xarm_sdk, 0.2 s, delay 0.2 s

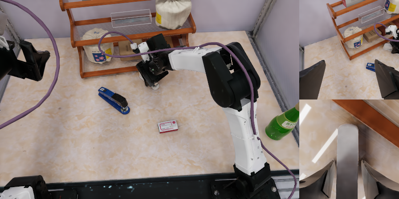R 458 -45 19, 45 37 -81, 63 -77 -1, 47. L 294 265 368, 95 -30 -9, -31 -94 -14, 89. Camera -128 -8 745, 56 -3 -83, -6 -100 0
right.set_servo_cartesian([458.0, -45.0, 18.7, -179.4, -35.8, 38.9])
right.set_gripper_position(444)
left.set_servo_cartesian([293.9, 264.5, 367.7, -123.0, -80.7, -75.1])
left.set_gripper_position(844)

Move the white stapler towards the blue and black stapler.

right.set_servo_cartesian([459.2, -45.0, 21.5, -179.4, -36.3, 38.8])
right.set_gripper_position(435)
left.set_servo_cartesian([293.9, 264.5, 367.9, -122.8, -80.7, -75.2])
